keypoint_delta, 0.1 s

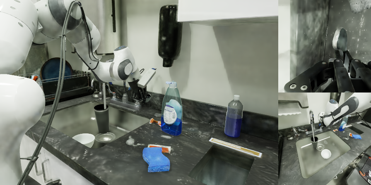R 26 348 1063, 34 89 31, -49 45 -74, 13. Camera 407, 0 27 96, 100 0 0

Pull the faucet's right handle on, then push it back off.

R508499513494507491515494505
